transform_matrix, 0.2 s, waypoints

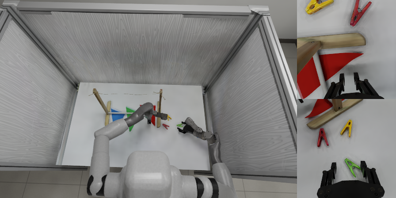R 391 -230 44, 47 61 -64, 79 -61 0, 53. L 426 10 47, 0 -9 -100, -100 3 0, 21. Camera 64 11 1317, 40 1 -92, 3 -100 0
right matrix: 0.393 0.793 0.465 0.391 0.508 -0.609 0.610 -0.230 0.767 -0.004 -0.642 0.044; gripper: 0.053
left matrix: -0.033 -0.999 -0.001 0.426 -0.996 0.033 -0.087 0.010 0.087 -0.002 -0.996 0.047; gripper: 0.021

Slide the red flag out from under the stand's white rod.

right matrix: 0.392 0.794 0.465 0.392 0.508 -0.608 0.610 -0.232 0.767 -0.003 -0.641 0.042; gripper: 0.052
left matrix: -0.035 -0.999 -0.001 0.427 -0.996 0.035 -0.087 0.008 0.087 -0.002 -0.996 0.045; gripper: 0.020
